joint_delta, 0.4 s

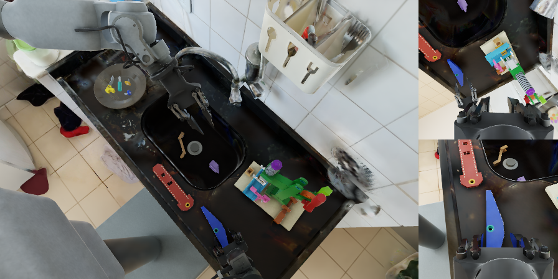R joints 63 16 -136 121 48 -15 -21, 316 -196 199, 14 48 -87, 97 -23 3, 52. L joints -40 -34 69 -101 136 -3 -57, 458 30 480, 3 -73 -68, 88 -31 37, 33. Camera 293 -157 1080, 23 25 -94, 73 -68 0

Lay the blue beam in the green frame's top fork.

R429550537489530517545501 L500500500500500500500501
